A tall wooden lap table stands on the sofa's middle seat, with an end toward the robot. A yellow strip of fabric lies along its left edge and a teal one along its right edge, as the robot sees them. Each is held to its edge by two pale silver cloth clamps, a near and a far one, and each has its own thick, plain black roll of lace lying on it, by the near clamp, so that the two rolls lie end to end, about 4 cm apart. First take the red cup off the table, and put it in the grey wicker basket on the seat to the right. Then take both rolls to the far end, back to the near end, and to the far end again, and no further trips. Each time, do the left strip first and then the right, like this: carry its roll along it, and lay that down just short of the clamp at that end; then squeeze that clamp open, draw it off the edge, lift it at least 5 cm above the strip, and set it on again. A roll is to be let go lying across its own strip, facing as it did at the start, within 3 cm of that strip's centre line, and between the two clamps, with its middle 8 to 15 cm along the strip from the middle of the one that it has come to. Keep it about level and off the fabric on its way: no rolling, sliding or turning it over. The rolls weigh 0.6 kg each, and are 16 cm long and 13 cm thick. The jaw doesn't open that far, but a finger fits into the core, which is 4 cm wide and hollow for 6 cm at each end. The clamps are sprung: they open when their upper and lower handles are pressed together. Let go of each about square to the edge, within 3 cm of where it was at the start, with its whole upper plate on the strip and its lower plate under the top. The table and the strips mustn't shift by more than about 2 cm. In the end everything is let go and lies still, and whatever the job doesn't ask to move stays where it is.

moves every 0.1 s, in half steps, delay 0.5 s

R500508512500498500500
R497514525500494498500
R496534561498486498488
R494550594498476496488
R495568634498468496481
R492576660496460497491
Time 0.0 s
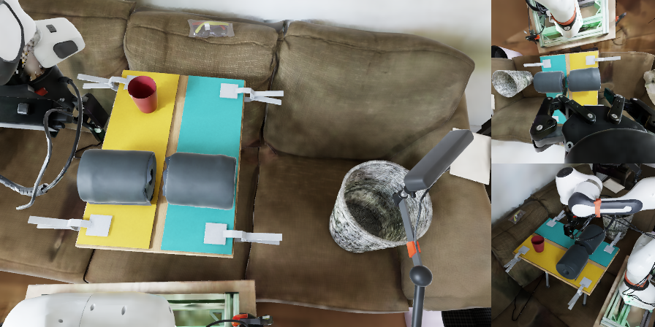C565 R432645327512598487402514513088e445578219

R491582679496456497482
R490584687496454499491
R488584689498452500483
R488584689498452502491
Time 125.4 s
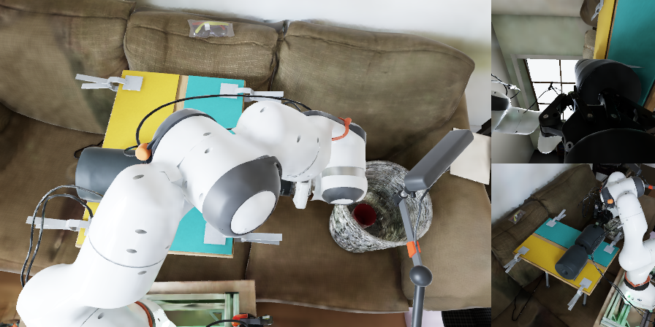C565 R495696332400499505499600501053e495612300

R581498504
R595500498498496500500
R598502494497490504500
R590508478493476511500
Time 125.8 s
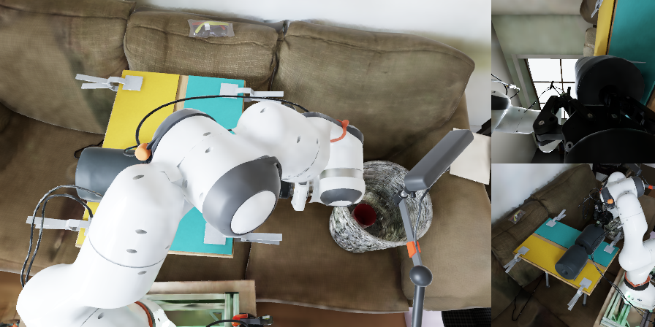C565 R495696331400498505498600500073e495612299

R583514467488462516500
R568522451485442522500
R559528440483426524500
R549540441485418524500
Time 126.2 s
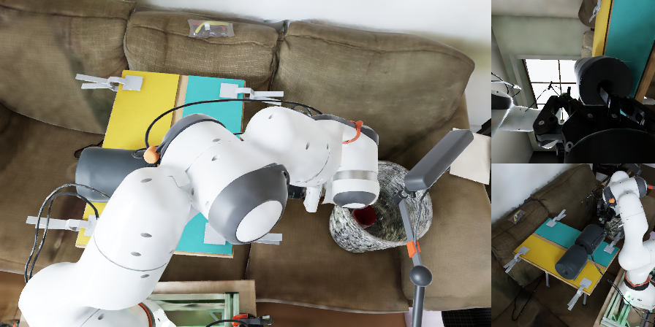C565 R505694330400501506501600501073e499615297

R542550446489416524500
R539560461494420519500
R539566471498424516500
R546578484505424509500
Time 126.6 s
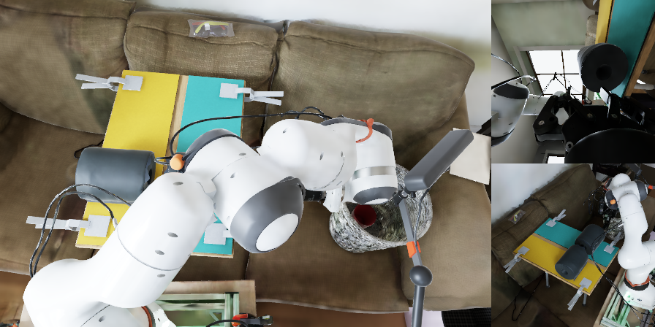C565 R514693321401494485494600494073e506626298

R552586493509426507500
R559600505516428502500
R566616510522432497500
R564610510524442495500
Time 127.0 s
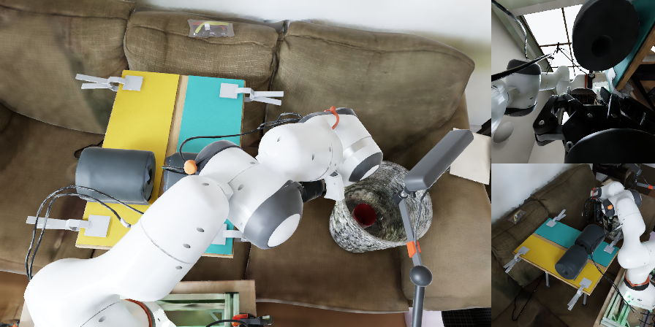C565 R518700311417485447491599486073e507642303

R558598509522454495500
R539570503516470498500
R524548497510482501500
R509530495504492503500
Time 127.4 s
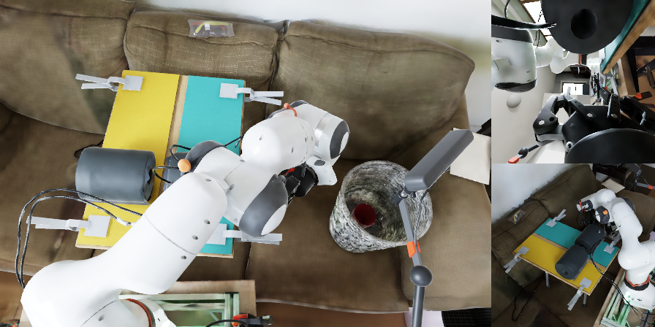C565 R527712309444489418496599490073e502652309

R501518494501496506500
R496512497499498506500
R494510497
R494510497
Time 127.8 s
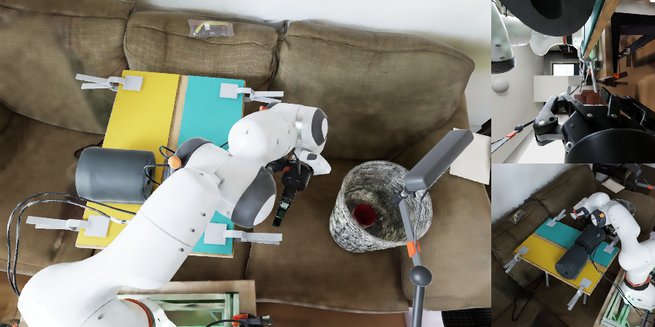C565 R535723310462501407502600500073e498655312

R494510497
R494510499
R494508501
R496508501
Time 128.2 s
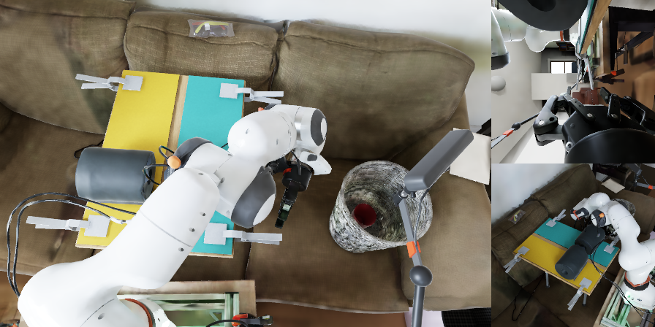C565 R536724309463501407502600500073e498655312

R498504502
hold
hold
hold
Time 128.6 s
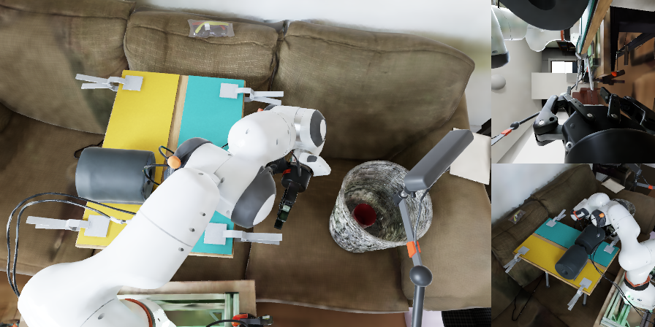C565 R535724309463500407499600500073e498655313

hold
hold
hold
hold
